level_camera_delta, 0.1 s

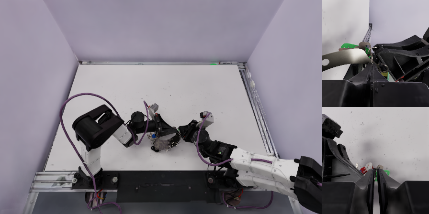R 104 737 330, -34 38 86, 83 56 7, 3. L 64 751 324, 97 15 20, 14 -99 7, 1. Camera 854, 0 86 52, 100 0 0

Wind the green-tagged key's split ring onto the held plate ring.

R498498505501500501497 L499511495495500505499
